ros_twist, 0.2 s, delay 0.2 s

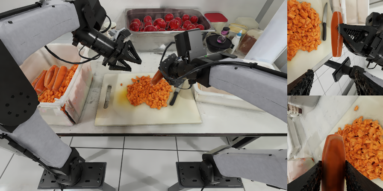R 336 -88 170, 66 31 -68, -44 -58 -68, 35. L 306 29 233, -1 -77 -64, -25 -62 75, 61. Camera -82 -2 562, 61 -1 -79, -1 -100 1

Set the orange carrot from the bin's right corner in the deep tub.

right_twist: {linear: {x: 0.004, y: 0.032, z: 0.007}, angular: {x: 0.03, y: -0.08, z: 0.08}}
right_gripper: {position: 0.000}
left_twist: {linear: {x: -0.001, y: -0.019, z: -0.003}, angular: {x: -0.08, y: 0.03, z: -0.01}}
left_gripper: {position: 0.062}
